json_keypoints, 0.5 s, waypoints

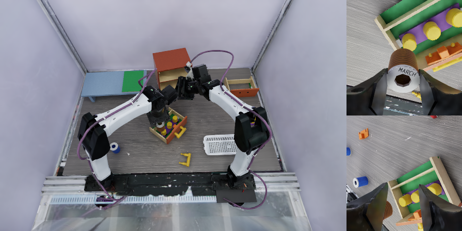R 390 -36 181, 42 67 -61, 28 -74 -62, 41. L 259 48 146, 30 10 -95, 37 -93 2, 43. Camera -164 -24 929, 51 0 -86, -1 -100 -1
{"right": {"points": [339.1, -116.6, 253.7, 381.2, -13.7, 199.4, 398.0, -58.4, 161.7]}, "left": {"points": [222.5, 35.9, 259.2, 270.6, 19.2, 146.1, 247.3, 77.6, 145.0]}}

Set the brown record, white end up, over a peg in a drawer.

{"right": {"points": [347.4, -143.6, 263.6, 418.3, -42.5, 254.2, 428.1, -72.6, 202.2]}, "left": {"points": [229.3, 18.1, 228.6, 272.9, 23.1, 116.5, 265.4, 41.6, 116.2]}}
